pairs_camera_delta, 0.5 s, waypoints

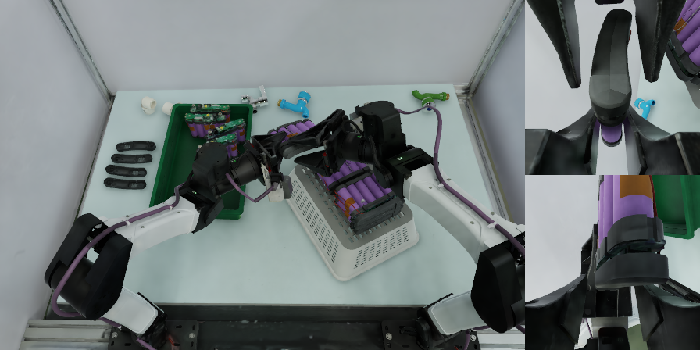R 77 -55 852, -76 -20 62, 30 74 60, 49. L 46 -73 885, 88 -41 24, 21 79 58, 22. Camera 963, -6 -54 -84

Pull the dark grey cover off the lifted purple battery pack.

R: position x=+1 y=+1 z=-2 rotation rx=+0.5 ry=-0.1 rz=-0.1 grip=-49 | L: position x=+0 y=-1 z=+0 rotation rx=+0.0 ry=+0.1 rz=+0.0 grip=-22
